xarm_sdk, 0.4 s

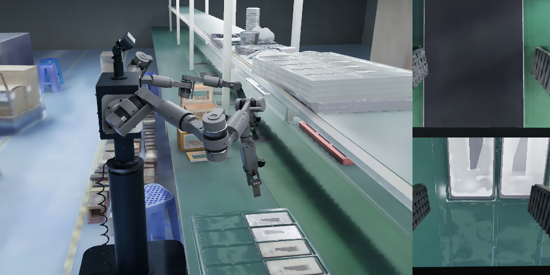R 437 -407 141, 19 0 -98, 0 -100 0, 79. L 687 481 10, 36 -24 -90, -42 -90 7, 81. Camera 87 -1704 829, 13 93 -34, 99 -13 0
right.set_servo_cartesian([436.8, -406.8, 141.0, 179.9, -11.1, 0.1])
right.set_gripper_position(838)
left.set_servo_cartesian([687.3, 481.2, 10.0, 175.4, -25.0, -23.1])
left.set_gripper_position(850)

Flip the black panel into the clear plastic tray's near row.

right.set_servo_cartesian([437.1, -406.9, 141.1, 179.9, -11.1, 0.1])
right.set_gripper_position(846)
left.set_servo_cartesian([686.3, 480.0, 9.2, 177.9, -24.7, -23.6])
